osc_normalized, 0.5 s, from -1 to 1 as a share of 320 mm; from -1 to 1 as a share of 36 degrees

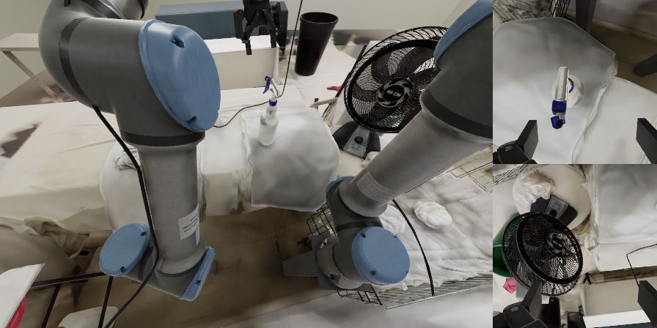R 261 -538 721, 47 3 -88, -3 100 2, 88. L 533 -28 440, -27 -18 -95, -55 84 0, 88. Camera -49 3 660, 57 3 -82, 3 -100 -1

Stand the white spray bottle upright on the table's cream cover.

[0.000, 0.000, 0.000, 0.000, 0.000, 0.000, -1.00, -0.018, -0.066, -0.027, -0.009, 0.012, -0.153, -1.00]
